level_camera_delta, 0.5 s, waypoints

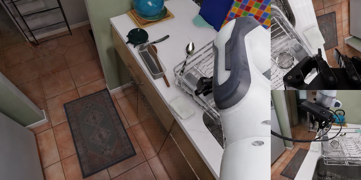R 248 553 336, -32 94 8, -94 -30 -17, 36. Camera 999, 0 85 53, 100 0 0

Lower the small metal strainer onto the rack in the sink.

R568493531515434461499
